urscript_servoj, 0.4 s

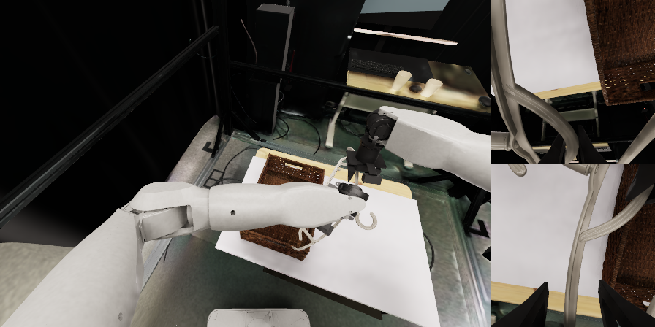R joints -69 -60 86 96 8 39 88, 527 -316 274, -22 -5 -97, 23 97 -10, 44. L joints 56 11 -88 -98 -72 -34 66, 458 -242 240, 40 -30 -87, 60 80 1, 11. Torso joints -283. Base. Camera 160 60 849, 60 0 -80, 0 -100 0
servoj([-1.2078, -1.0437, 1.5028, 1.6717, 0.1410, 0.6882, 1.5417]) # right
rq_move(130) # right
servoj([0.9692, 0.1943, -1.5437, -1.7096, -1.2640, -0.5942, 1.1599]) # left
rq_move(224) # left
set_torso([-0.283])
set_base([0.000, 0.000, 0.0000])

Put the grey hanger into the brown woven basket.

servoj([-1.2841, -1.1443, 1.4787, 1.7276, 0.0059, 0.6261, 1.5757]) # right
rq_move(128) # right
servoj([0.9750, 0.2195, -1.5438, -1.7165, -1.2658, -0.5402, 1.1189]) # left
rq_move(255) # left
set_base([0.000, 0.000, 0.0008])
